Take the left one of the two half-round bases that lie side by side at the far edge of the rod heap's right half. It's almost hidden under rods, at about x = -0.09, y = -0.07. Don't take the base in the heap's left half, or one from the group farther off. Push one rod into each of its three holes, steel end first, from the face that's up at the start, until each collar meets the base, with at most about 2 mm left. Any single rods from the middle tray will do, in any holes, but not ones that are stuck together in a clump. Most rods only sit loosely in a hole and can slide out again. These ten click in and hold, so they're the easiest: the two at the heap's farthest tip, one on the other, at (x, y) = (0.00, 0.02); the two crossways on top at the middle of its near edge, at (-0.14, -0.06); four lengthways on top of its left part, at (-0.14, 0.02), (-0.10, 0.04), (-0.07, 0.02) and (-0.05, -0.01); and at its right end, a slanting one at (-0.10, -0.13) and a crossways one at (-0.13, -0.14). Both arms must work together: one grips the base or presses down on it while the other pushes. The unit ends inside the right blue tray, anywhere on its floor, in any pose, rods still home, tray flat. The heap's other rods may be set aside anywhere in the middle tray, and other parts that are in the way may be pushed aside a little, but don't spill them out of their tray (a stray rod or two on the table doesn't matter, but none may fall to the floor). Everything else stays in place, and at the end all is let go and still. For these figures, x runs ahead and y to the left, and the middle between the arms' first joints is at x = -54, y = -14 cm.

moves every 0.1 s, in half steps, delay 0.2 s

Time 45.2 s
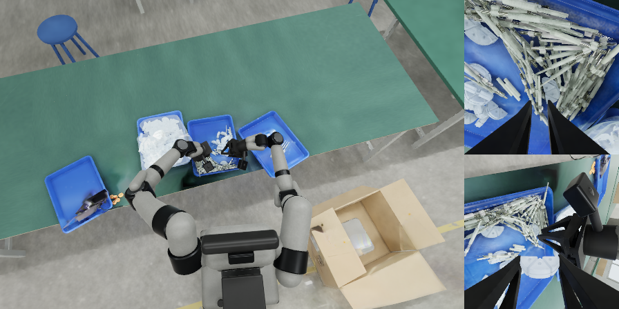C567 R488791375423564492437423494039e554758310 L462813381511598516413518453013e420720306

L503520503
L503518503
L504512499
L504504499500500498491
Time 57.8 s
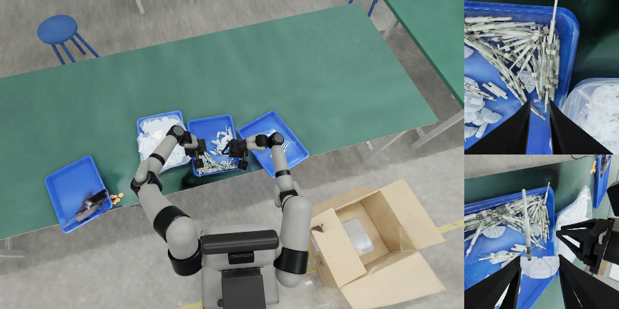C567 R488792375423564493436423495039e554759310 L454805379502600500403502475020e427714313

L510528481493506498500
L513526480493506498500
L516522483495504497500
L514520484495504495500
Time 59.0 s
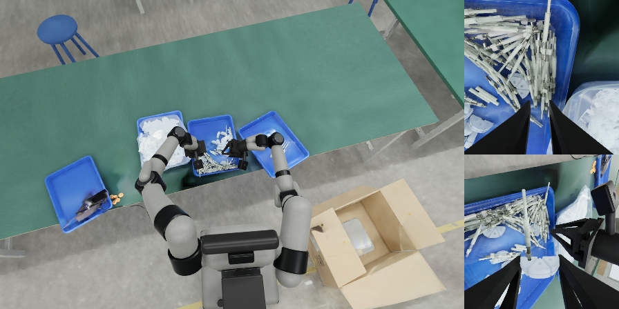C567 R488792375423564493436423495039e554759310 L453810380500600499403500476020e429717314

L506504492
L503504495
hold
hold
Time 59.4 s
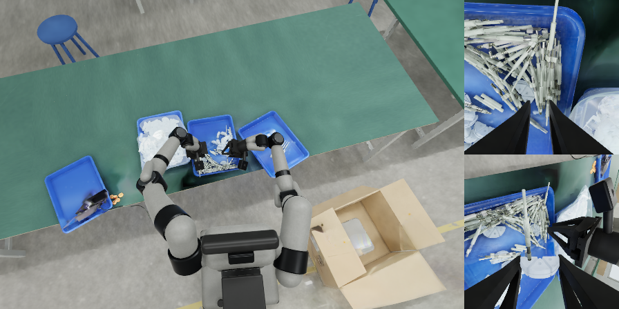C567 R488792375423564493436423495039e554759310 L455811378501600497403501477020e430717314

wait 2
L498506499500500500488
L500512498500500500488
L499518496500500500493
L501518498
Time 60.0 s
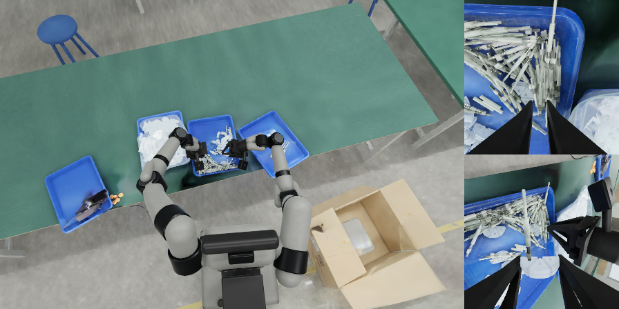C567 R488792375423564493436423495039e554759310 L455812378501600497403501478016e430718314

L504516499
L504516501
L504516501
L505516503
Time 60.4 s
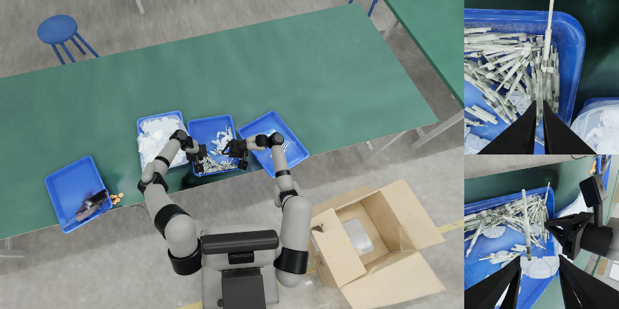C567 R488792375423564493436423495039e554759310 L454816376501600497402500478007e430720314

L502512501
L501508498500498500492
L501508498500498500492
L500506498
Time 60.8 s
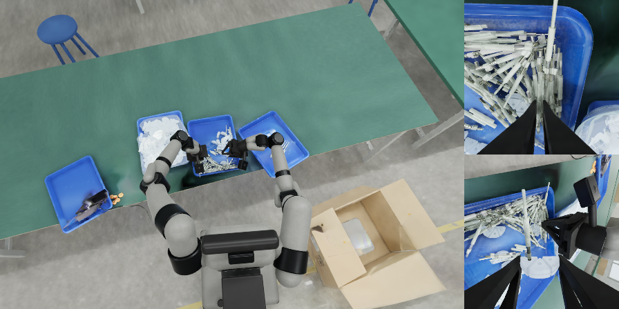C567 R488792375423564493436423495039e554759310 L454817377501600497402501478005e431721314

L500506498
L500504498
L500492498
L500478498
L498480499
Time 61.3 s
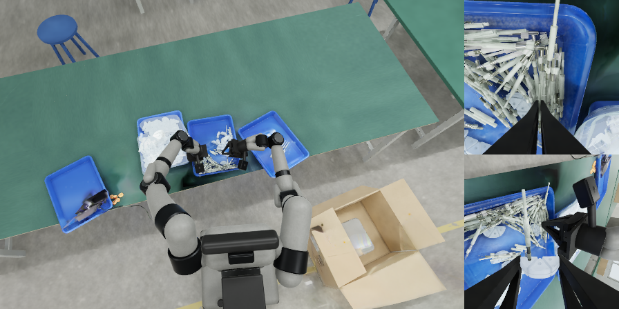C567 R488792375423564493436423495039e554759310 L455818377502600497403501477002e431721314

L495486503
L496486507
L498488507
L498488507
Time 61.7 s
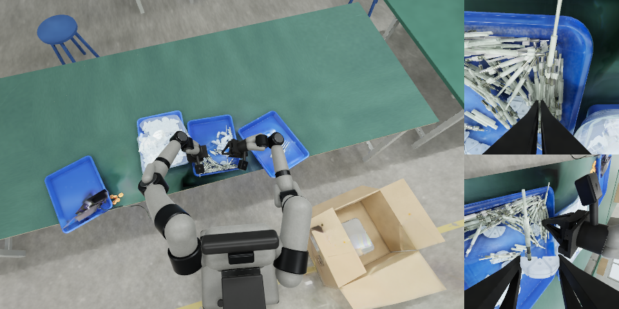C567 R488792375423564493436423495039e554759310 L455817376502600496403501477002e430721314

L498488507
L497492505
L499496502
hold
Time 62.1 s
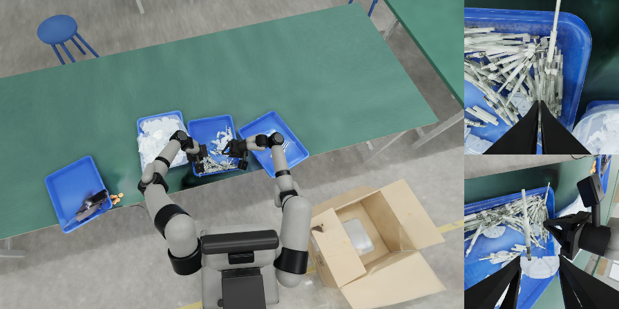C567 R488792375423564493436423495039e554759310 L455816377502600497403501477002e430720314

hold
L500472500
L503448497
L524438490505502486498
L542444479508504475498
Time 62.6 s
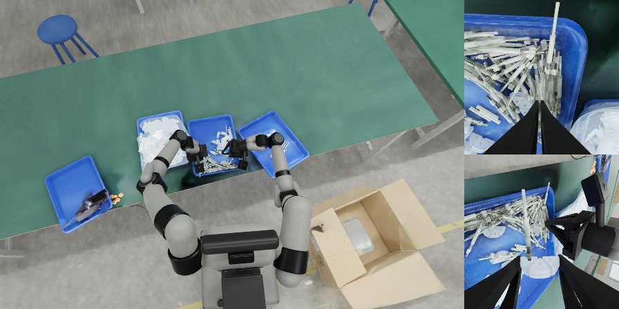C567 R488792375423564493436423495039e554759310 L455813376502600496403501477002e428718313

L548458463505504470498
L548466461505504470498
L539476474505502478498
L541476473505502478498
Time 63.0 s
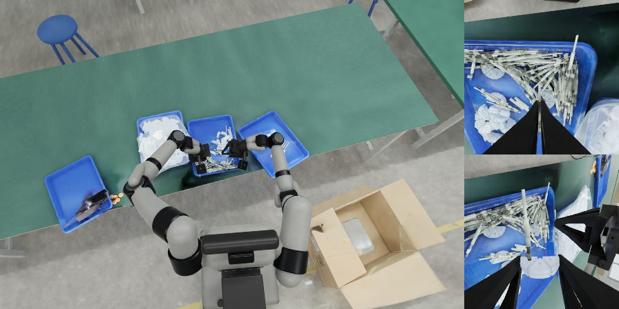C567 R488792375423564493436423495039e554759310 L464802371517598499403517481002e421712308

L550472469505504472498
L544476472504504476498
L540480471502502477498
L551476464503502472498
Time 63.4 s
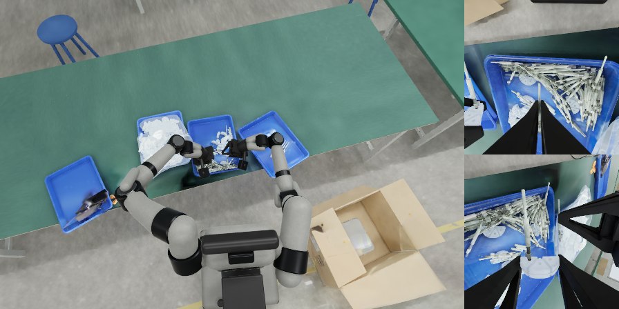C567 R488792375423564493436423495039e554759310 L473796366533594503407533485002e416710303

L545478468502502477498
L540482471503502479498
L539480474504502476498
L539480474503504479498
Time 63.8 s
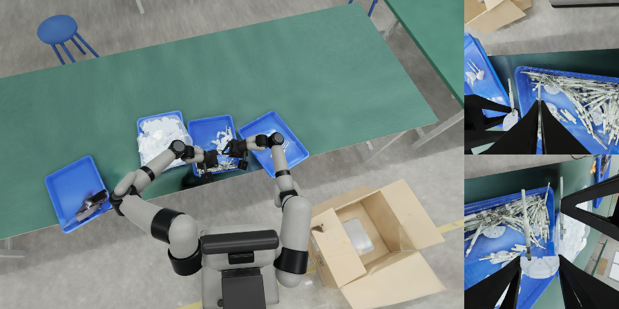C567 R488792375423564493436423495039e554759310 L481791360547588504413547488002e413709299

L524490480500502485498
L523502492502500491498
L522512498502500493498
L525514500500502494498
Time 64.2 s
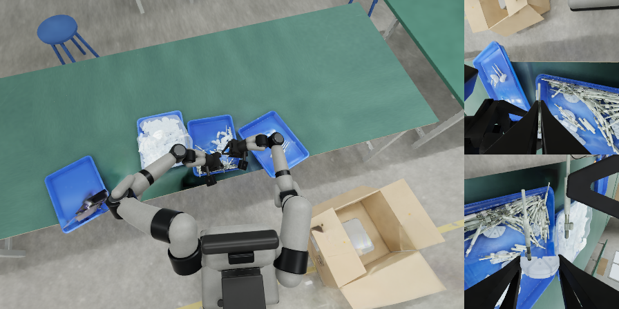C567 R488792375423564493436423495039e554759310 L487787356557582505419558490002e411710297

L527510499500502494498
L521506501
L508504506
L507502511
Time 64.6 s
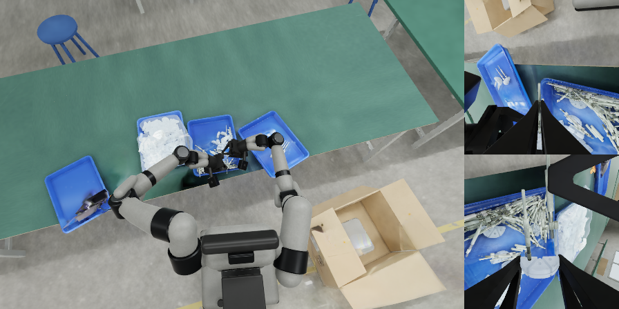C567 R488792375423564493436423495039e554759310 L491789356559580505420560492002e412712298

L505502511
L506500515
L505500511
L506498509
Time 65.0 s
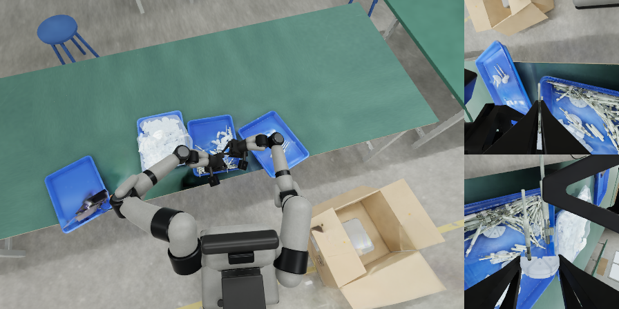C567 R488792375423564493436423495039e554759310 L491789357559580506420560491002e412713299

L505500505
L505500503
L505498503
L507498502
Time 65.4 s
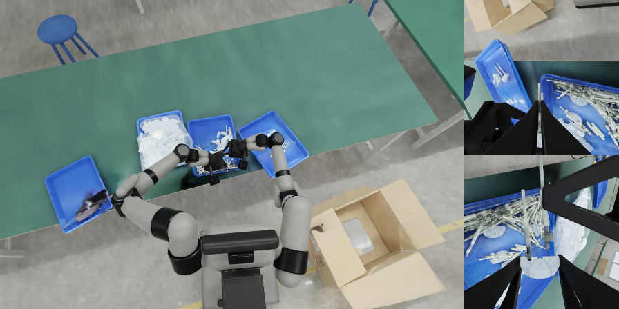C567 R488792375423564493436423495039e554759310 L491789358559580506420560491002e413713299

L507498502
L504500501
hold
hold
hold
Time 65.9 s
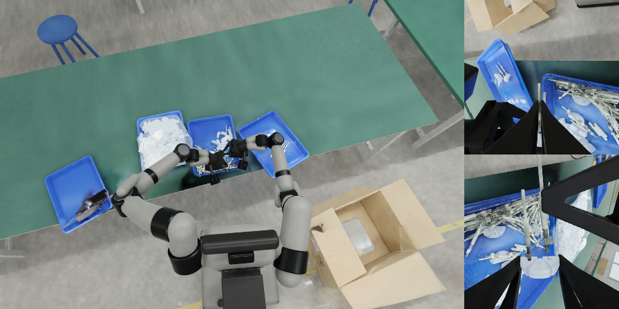C567 R488792375423564493436423495039e554759310 L492789359560580506421560492002e413713300

hold
L501502504496502499498
L501504506493506498498
L502502510491506498498
L506500509491506498498
L506500509492506500498
L505500505
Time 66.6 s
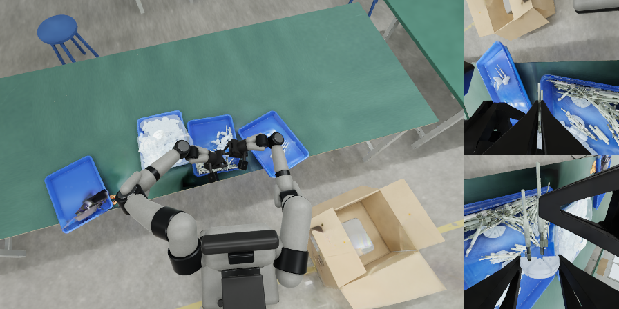C567 R488792375423564493436423495039e554759310 L491790360561579500421561492002e415715302

hold
hold
hold
hold
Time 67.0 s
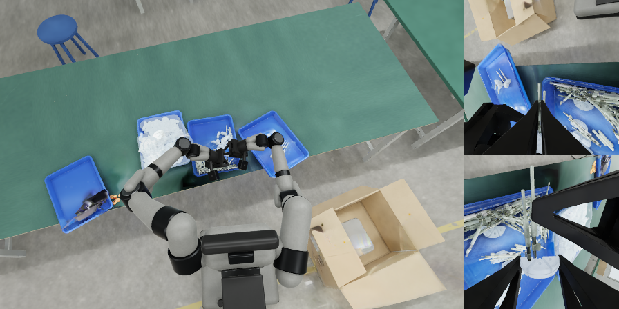C567 R488792375423564493436423495039e554759310 L492791360562579496421561491002e418716304

L499496502
hold
hold
hold
hold
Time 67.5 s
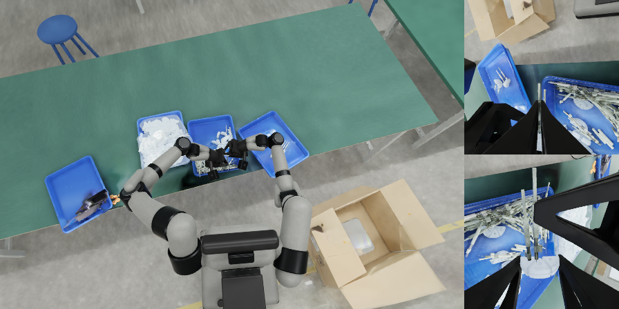C567 R488792375423564493436423495039e554759310 L492790361561579496421561491002e418716304

L498500500504498499498
L497498503506496500498
L496500501
hold
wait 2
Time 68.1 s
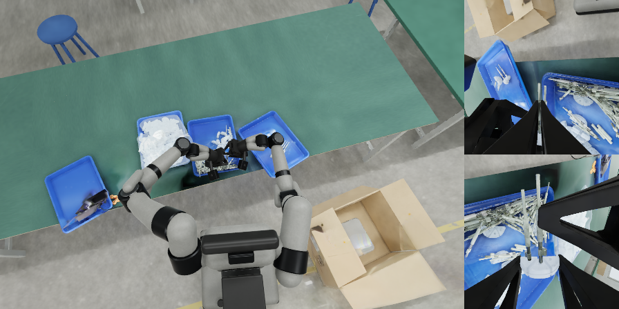C567 R488792375423564493436423495039e554759310 L492790362561579499421561492002e417715304

hold
hold
hold
hold
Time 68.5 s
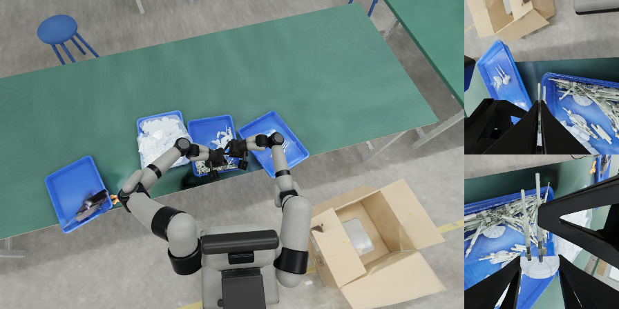C567 R488792375423564493436423495039e554759310 L492790361561579499421560492002e417715304

hold
L500502502
L500502508
L500502515
L500502515
L499498513
L499500513
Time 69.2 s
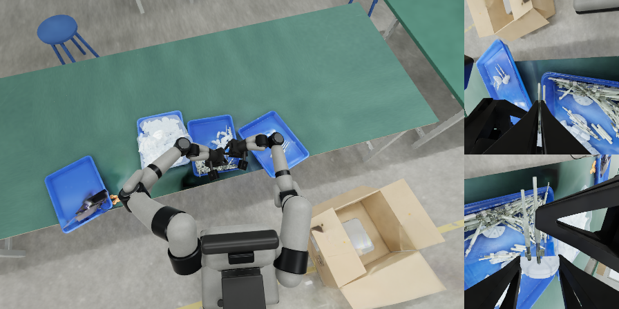C567 R488792375423564493436423495039e554759310 L492790362561579499421561492002e417716304

L500500515
L499500519
L497498521
L497500521
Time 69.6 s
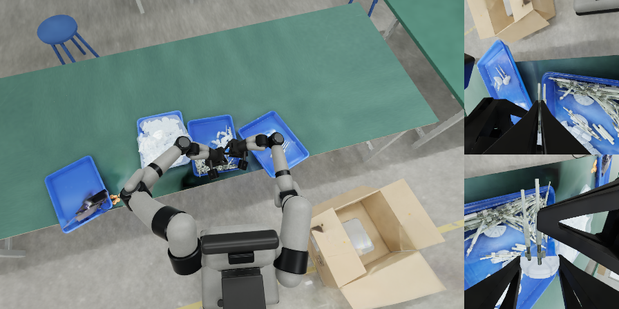C567 R489792375424564493436423495039e554759310 L492790363561579498421561492002e418716305

L497500519
R499498496 L494500518
R497498497 L494498518
R497498497 L496498516
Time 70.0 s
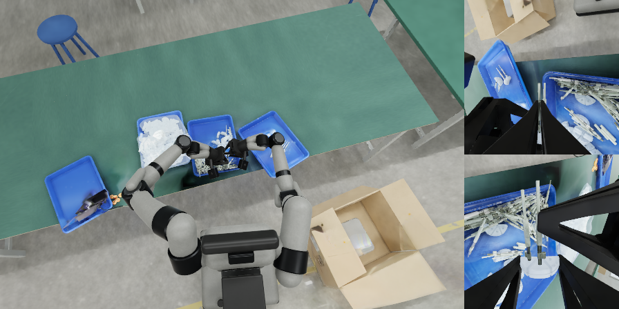C567 R489792375424564493436423495039e554759310 L492790363561579497421561493002e419717306

R497498497 L496500516
L498500507
L497500505
L497500505
L498500507
L498500507
L498500507
L498500507
L498498507
L498498507
L497500505
L499500502500498500514
L498500500500498500507
L501498498500498500512
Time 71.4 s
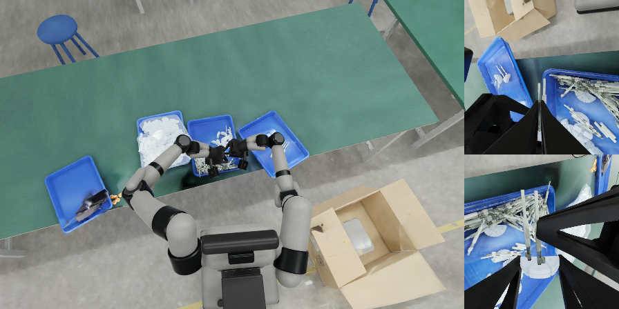C567 R489792375424564493436423495039e554759310 L492790364561579498421561492003e419717306

L504498491500500498506
L481480490500500500505
L466456488
L449474488493504512500
